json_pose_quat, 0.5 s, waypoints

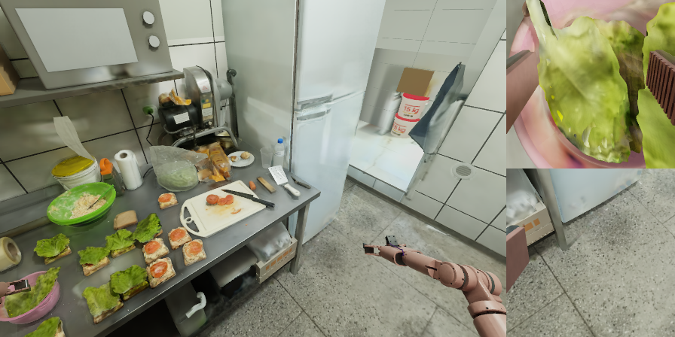R 570 -463 85, 73 -1 -68, 1 -100 2, 81. L 386 762 102, 42 27 -87, 53 -85 0, 62. Base. Camera 54 -1 818, 81 1 -58, 0 -100 -1
{"right": {"position": [0.570, -0.463, 0.085], "rotation": [0.009, 0.918, 0.009, 0.397], "gripper": 0.081}, "left": {"position": [0.386, 0.762, 0.102], "rotation": [0.073, -0.929, -0.265, -0.247], "gripper": 0.062}, "base": [0.000, 0.000, 0.000]}

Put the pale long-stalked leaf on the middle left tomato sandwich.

{"left": {"position": [0.385, 0.761, 0.094], "rotation": [0.070, -0.930, -0.266, -0.246], "gripper": 0.061}}
